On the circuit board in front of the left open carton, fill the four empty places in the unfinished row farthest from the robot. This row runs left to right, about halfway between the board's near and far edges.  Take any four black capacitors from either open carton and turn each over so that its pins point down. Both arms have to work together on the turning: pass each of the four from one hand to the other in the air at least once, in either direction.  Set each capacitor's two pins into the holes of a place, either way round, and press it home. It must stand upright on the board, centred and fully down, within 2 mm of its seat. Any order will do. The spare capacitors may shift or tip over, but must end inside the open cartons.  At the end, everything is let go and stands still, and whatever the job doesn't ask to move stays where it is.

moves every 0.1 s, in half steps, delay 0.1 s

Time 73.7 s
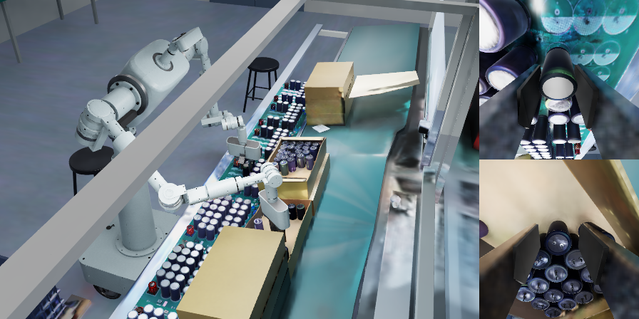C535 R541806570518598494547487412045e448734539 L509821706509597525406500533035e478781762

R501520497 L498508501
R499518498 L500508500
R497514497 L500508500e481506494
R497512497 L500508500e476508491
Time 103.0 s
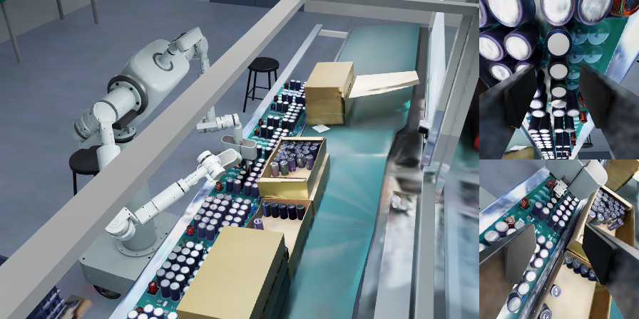C535 R493763626524565572587452514053e413744516 L504809690507596526405499532047e475778741

hold
hold
hold
hold
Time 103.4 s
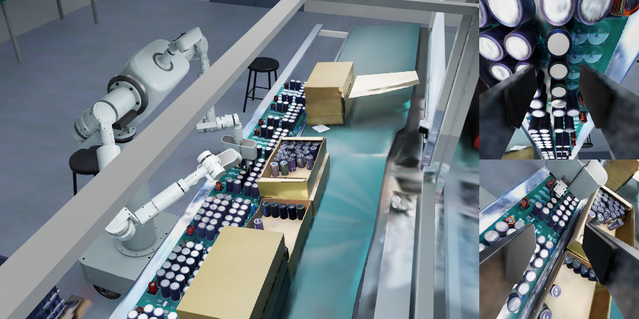C535 R493763626524565572587452514053e413744516 L504809690507596526405499532047e475778741

hold
hold
hold
hold
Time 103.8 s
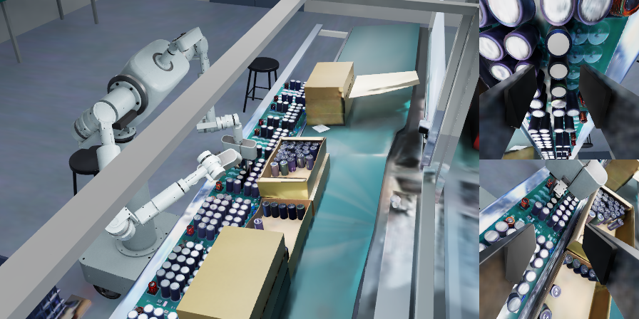C535 R493763626524565572587452514053e413744516 L504809690507596526405499532047e475778741

hold
hold
hold
